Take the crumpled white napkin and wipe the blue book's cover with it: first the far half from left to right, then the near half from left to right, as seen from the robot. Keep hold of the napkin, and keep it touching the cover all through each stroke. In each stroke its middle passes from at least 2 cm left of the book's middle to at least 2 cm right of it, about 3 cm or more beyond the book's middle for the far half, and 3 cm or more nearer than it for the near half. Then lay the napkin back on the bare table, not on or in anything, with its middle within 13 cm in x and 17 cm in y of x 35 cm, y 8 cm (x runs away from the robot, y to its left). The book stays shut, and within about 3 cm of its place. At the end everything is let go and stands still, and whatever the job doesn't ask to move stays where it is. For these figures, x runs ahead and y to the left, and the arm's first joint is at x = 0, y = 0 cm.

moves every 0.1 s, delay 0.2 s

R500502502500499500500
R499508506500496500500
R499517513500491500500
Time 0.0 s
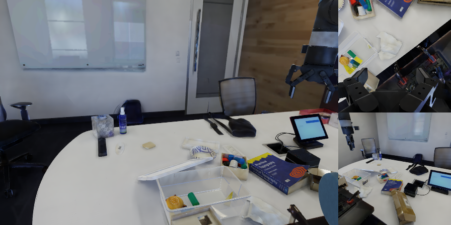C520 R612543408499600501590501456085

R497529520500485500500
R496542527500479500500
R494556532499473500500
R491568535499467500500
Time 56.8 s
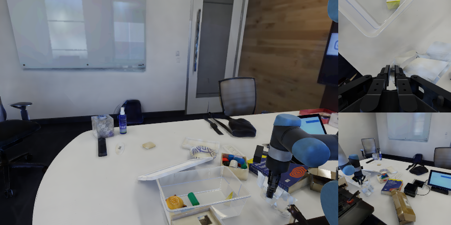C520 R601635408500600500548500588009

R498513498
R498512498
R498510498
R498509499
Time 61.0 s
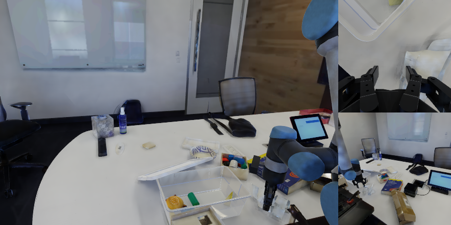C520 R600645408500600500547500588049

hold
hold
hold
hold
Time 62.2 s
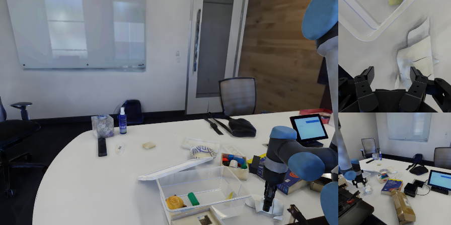C520 R600645408500600499547500588064

R500476500
R500475500
R500474500
R500474500
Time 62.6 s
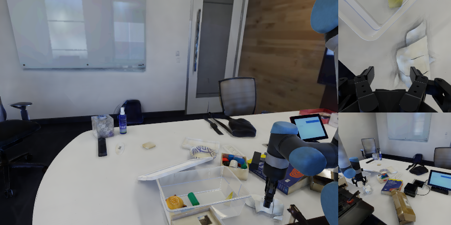C520 R600641408500600500547500588064

R500479500
R500479500
R500479500
R500477501
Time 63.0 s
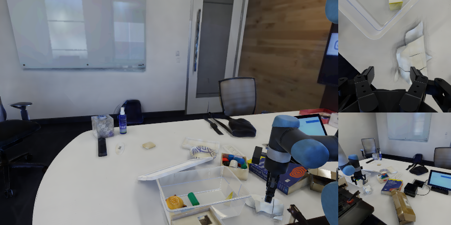C520 R600635408500600499547500588064

R500476501
R500475501
R500474501
R500474501
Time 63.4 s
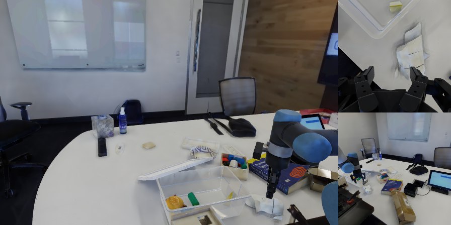C520 R600630408500600499547500588064

R500474501
R500479501
R500485501
R500490501
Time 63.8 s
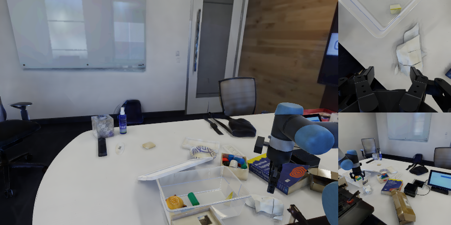C520 R600624407500600499547500588064

R500494501
R500497501
R500498501
R500499502
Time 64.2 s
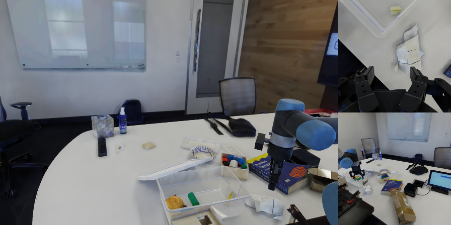C520 R600621407500600499547500588064

hold
hold
hold
hold
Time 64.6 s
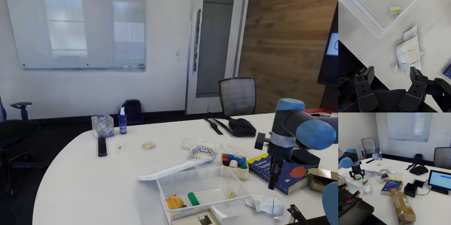C520 R600621408500600500547500588064

hold
hold
hold
hold
